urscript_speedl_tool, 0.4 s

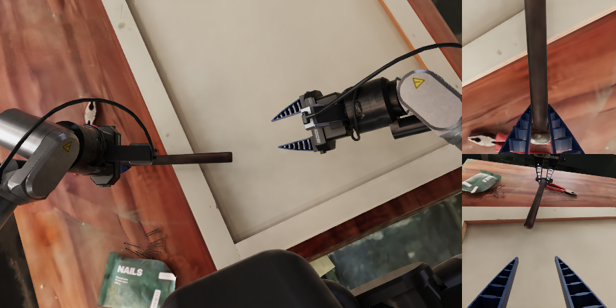R 106 760 254, -80 60 -8, -24 -20 95, 54. L -239 835 209, 26 96 13, 3 13 -99, 20. Camera 912, 0 96 26, 100 0 0

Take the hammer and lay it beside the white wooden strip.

speedl(in_tool([0.067, 0.094, 0.075, -0.13, 0.22, 0.01]), a=5) # right
rq_move(140) # right
speedl(in_tool([0.232, -0.094, 0.054, 0.24, 0.08, -0.20]), a=5) # left
rq_move(255) # left
